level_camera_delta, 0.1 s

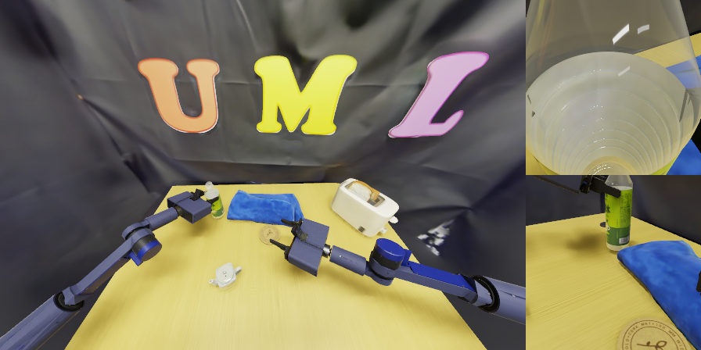R 57 477 275, -85 17 51, 51 -1 86, 82. L -237 492 455, 47 35 81, 86 0 -50, 63. Base. Camera 651, 0 63 78, 100 0 0

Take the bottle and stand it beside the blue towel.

R500500500500500500501 L499502500500500500486 B500500500
